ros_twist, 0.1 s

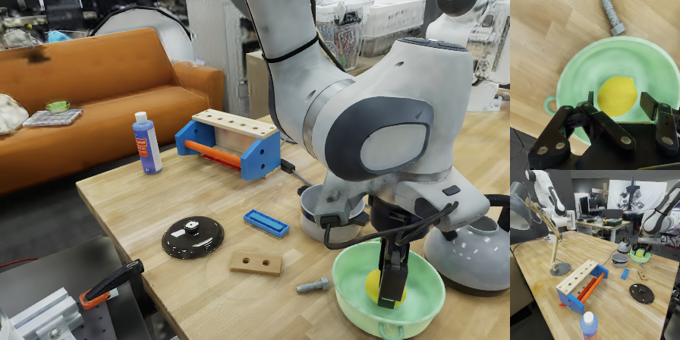R 511 -118 38, 1 0 -100, 78 63 1, 69. Camera 169 -337 451, 43 75 -49, 85 -52 -5

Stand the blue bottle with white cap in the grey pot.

twist: {linear: {x: -0.020, y: 0.064, z: 0.123}, angular: {x: 0.00, y: 0.00, z: 0.00}}
gripper: {position: 0.069}
